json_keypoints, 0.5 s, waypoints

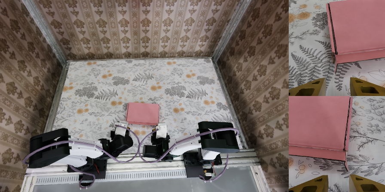R 162 -79 43, 86 3 -51, 4 -100 -1, 19. L 183 115 46, 83 -20 -51, -24 -97 -1, 20. Camera -146 25 935, 52 -3 -86, -5 -100 1
{"right": {"points": [59.0, -83.5, 104.2, 161.4, -59.9, 42.9, 162.7, -98.9, 42.6]}, "left": {"points": [82.5, 139.3, 107.3, 177.7, 95.4, 45.6, 187.5, 134.2, 46.0]}}

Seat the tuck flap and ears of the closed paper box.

{"right": {"points": [54.2, -125.8, 116.6, 144.4, -80.8, 48.5, 154.9, -119.4, 48.7]}, "left": {"points": [83.0, 141.3, 152.1, 167.9, 97.5, 76.8, 179.1, 135.9, 77.7]}}
